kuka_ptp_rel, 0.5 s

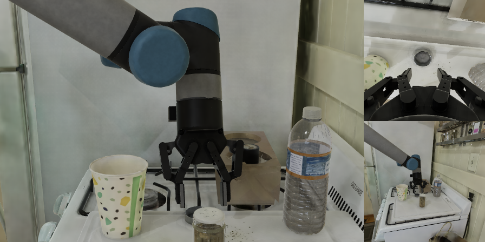R joints -178 -73 107 -119 -111 -80, 530 67 115, -5 -36 -93, 99 -12 0, 58. Camera 347 -569 429, 22 94 -27, 97 -23 0

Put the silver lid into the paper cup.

PTP_REL {A1 -6.31, A2 -2.46, A3 0.29, A4 1.67, A5 13.11, A6 43.84}
GRIP(57.6)
